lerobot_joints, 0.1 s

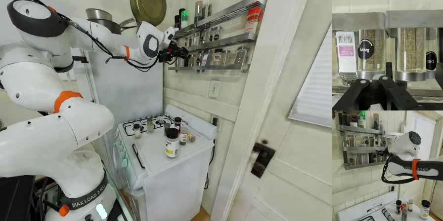R joints -76 -44 73 -114 28 166 13, 693 112 587, 89 -28 -34, 30 95 -1, 55. Camera 17 -368 500, 66 66 -36, 71 -70 1
{"j1.pos": -75.7, "j2.pos": -43.7, "j3.pos": 73.3, "j4.pos": -114.0, "j5.pos": 28.1, "j6.pos": 165.5, "j7.pos": 13.2, "grip.pos": 63}

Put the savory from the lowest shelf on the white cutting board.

{"j1.pos": -82.3, "j2.pos": -41.4, "j3.pos": 79.2, "j4.pos": -109.9, "j5.pos": 27.9, "j6.pos": 167.1, "j7.pos": 13.2, "grip.pos": 63}
